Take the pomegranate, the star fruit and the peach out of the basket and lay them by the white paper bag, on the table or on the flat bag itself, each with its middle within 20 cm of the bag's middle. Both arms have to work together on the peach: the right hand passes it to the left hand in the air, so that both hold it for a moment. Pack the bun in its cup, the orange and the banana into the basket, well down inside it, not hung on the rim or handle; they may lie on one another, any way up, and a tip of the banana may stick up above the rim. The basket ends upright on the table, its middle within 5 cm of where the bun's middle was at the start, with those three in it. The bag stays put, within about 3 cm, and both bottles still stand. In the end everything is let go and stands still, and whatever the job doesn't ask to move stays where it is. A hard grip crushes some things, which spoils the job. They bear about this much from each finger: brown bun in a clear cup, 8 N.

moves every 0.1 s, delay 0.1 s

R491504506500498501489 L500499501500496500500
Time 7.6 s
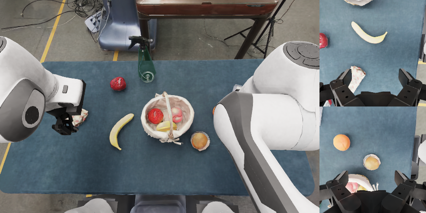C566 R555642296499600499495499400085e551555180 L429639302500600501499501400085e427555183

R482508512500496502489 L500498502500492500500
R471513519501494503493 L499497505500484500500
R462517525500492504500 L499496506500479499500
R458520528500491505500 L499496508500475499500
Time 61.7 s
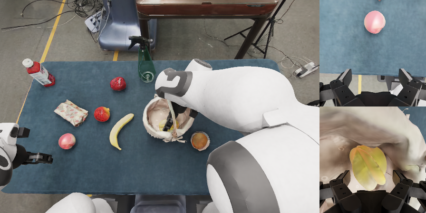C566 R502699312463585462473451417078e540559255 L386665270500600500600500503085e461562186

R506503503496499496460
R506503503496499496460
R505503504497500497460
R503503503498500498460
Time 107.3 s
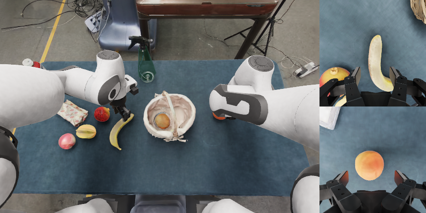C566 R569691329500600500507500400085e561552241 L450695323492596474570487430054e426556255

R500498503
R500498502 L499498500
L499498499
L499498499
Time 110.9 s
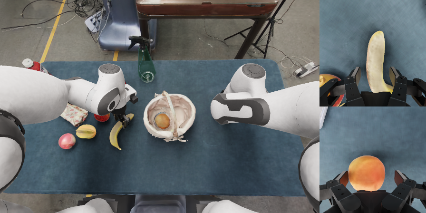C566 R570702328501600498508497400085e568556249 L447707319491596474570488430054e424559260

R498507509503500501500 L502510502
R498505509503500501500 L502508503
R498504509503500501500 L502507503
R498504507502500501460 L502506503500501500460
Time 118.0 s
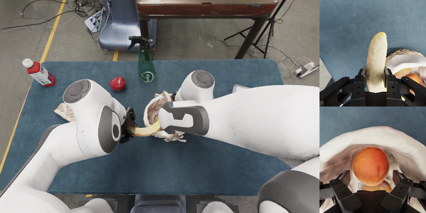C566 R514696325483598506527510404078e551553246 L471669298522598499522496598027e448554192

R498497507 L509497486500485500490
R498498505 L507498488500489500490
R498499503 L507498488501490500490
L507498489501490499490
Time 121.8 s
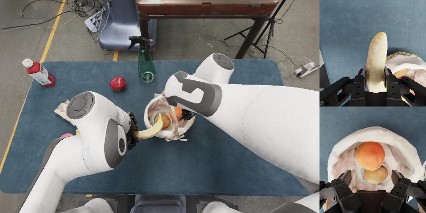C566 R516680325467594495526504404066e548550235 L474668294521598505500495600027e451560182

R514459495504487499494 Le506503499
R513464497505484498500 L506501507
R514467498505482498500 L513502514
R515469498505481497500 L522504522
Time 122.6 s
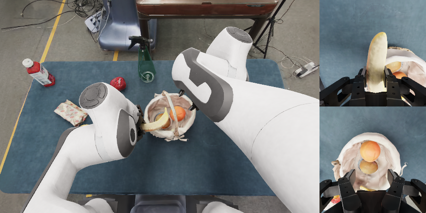C566 R522662326473596491557509418060e543548224 L482669303521597506501493600027e454556193

R512474499505482497500 L528507529497498500490
R509479499504485497500 L523506522497498501490
R508482498503488498500 L520505518498498500490
R507485498503489498500 L517505514
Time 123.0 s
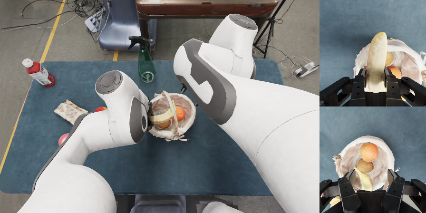C566 R525655326477597491569509428060e542548221 L489670311523597505500494600027e454553205

R506487498503490499500 L515504511499498500490
R505488498503492499500 L512504509
R504489497502493499500 L511503508498498500490
R504491497502494499500 L508503506
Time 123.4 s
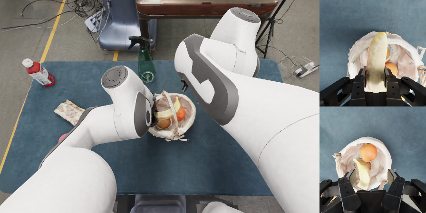C566 R527653327479597490574510434060e542548221 L493670314525597505500495600027e452551211

R504490497502494499500 L508503503499498499490
R504489497502493499500 L508503501499499498490
R504489497502493498500 L508503499499499497490
R503491497502494499500 L507503498
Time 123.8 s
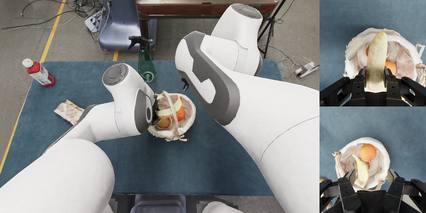C566 R528651327480597490578510438060e542548220 L495671315527596505499495600027e451551215

R502493497502496499500 L506502498
R501495497502497500500 L505501498
R501496496 L504500498
R501496496 L504500498
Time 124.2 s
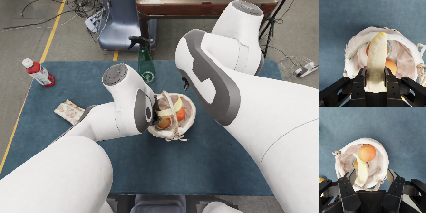C566 R528650327481598490579510439060e541548220 L495671315528596504499496600027e450550216

R500497496 L504500498
R500497496 L503500498
R499498497
R499500497
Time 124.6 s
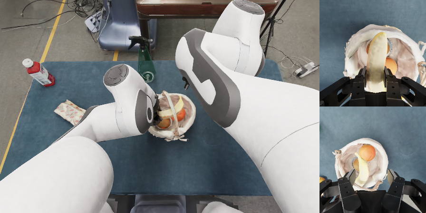C566 R528649327481598491580510441060e541548219 L496671315529596504499496600027e450550216

R499502497
R499503497
R498503499
R498501500
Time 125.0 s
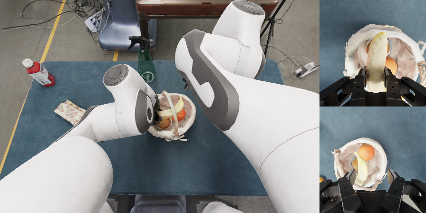C566 R529649326482598491580509441060e540548218 L496671315529596504499496600027e450550216

R498500501
R498500502
R499500502
hold
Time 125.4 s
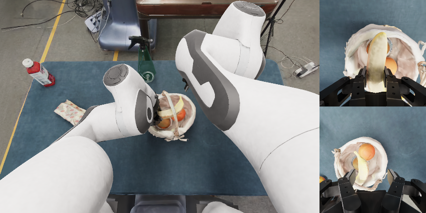C566 R528649326481598491580510441060e540548218 L496671315529596504499496600027e450550216

hold
hold
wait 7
L502499501500499497490
L505499502500497494490
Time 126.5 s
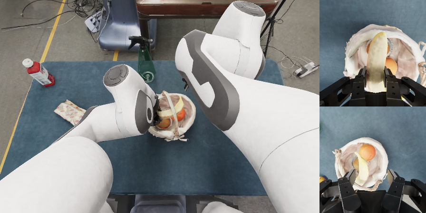C566 R528649326481598491580510441060e540548218 L496671315529596504498496600027e450550216

L508501501500498489490
L511503501499500486490
L511506500499502485490
L512508501498504484490
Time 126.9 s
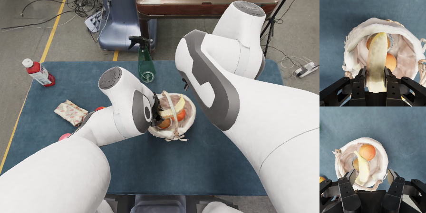C566 R528649326481598491580510441060e540548218 L499671315537593505494497600027e448550217

L512511501498506484490
L512512502498507484490
L512517503497509485490
L512520504497510487490
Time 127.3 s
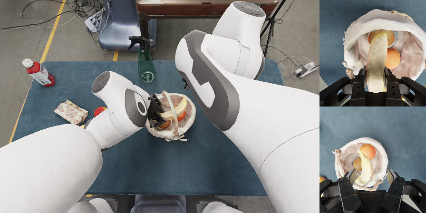C566 R528649326481598491580510441060e540548218 L501675313551586500497501600027e443549226

L511521507496511490490
L511522510496512493490
L507521512496513497490
L505520512497513500490
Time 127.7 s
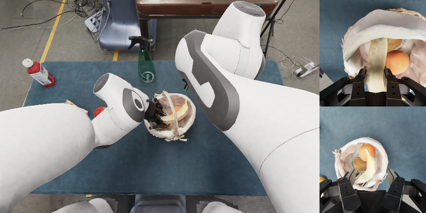C566 R528649326481598491580510441060e540548218 L502682313554584491507506600027e437550238

L503518512496511502490
L504516511496509504490
L505511510497507503490
L505508509498506503490
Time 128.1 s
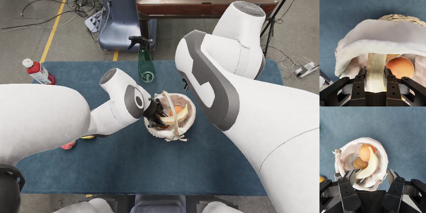C566 R528649326481598491580510441060e540548218 L501688314549586483516510598027e432553249

L503507508498506504490
L501508508498506505490
L501505508498504504490
L501505507498504504490
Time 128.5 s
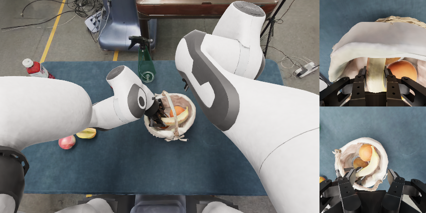C566 R528649326481598491580510441060e540548218 L501690314544588480520512597027e431555253

L499506507497505504490
L499505507497504503490
L500502506497503502490
L501500505498502500490
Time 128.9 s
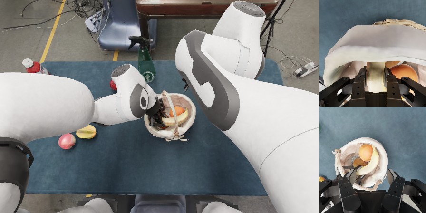C566 R528649326481598491580510441060e540548218 L501692315539589479522513597027e432556255

L501499504498502500520
L501498504498502500520
L501498504498502500520
L501498504498502499512
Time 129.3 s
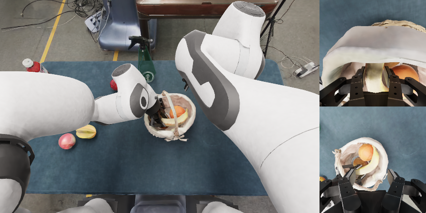C566 R528649326481598491580510441060e540548218 L501692315539589478523514596039e431556256

L500499503
hold
hold
hold
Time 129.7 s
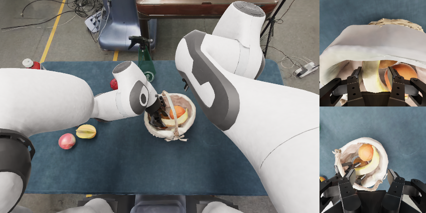C566 R528649326481598491580510441060e540548218 L501692316539589476524515596047e431557257

hold
hold
hold
hold
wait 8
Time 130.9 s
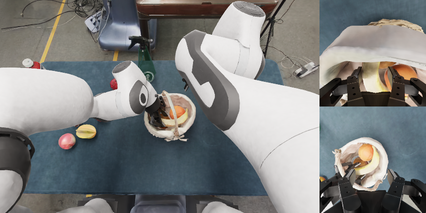C566 R528649326481598491580510441060e540548218 L501692316540589476524515596047e431557258

hold
L497493501500497502500
L494486502499494503500
L490476504501491505500
L487468505503489506500
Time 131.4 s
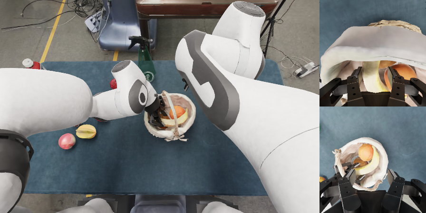C566 R528649326481598491580510441060e540548218 L500691317539589476523515596047e431556256

R497500499501497499500 L485462503507489507500
R494500498501493498500 L484460500511489508500
R488501497502487497500 L483464496514491509500
R486502496504481496500 L482467494515492510500
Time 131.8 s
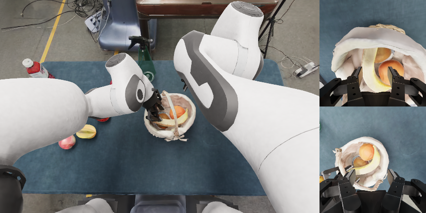C566 R527649326481598491581511443060e540548218 L497681320536592485516510598047e434552245

R484503495505477495500 L478470490514493510500
R484503494505474495500 L475472488513494510500
R485504493505473494500 L470474483510495508500
R486504493505473494500 L467474477506496507500
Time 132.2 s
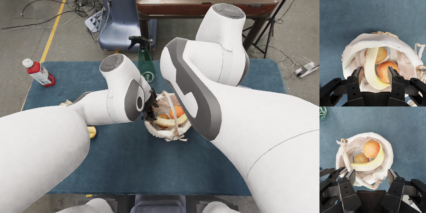C566 R519650325486599492593510465060e539548217 L490672318527596498513498599047e441549225

R487505492506473494500 L464474473504497506500
R487505492506474494500 L464473473503498505500
R494504493505480494500 L475479480503498502500
R497504493504482494500 L479480481503499501500
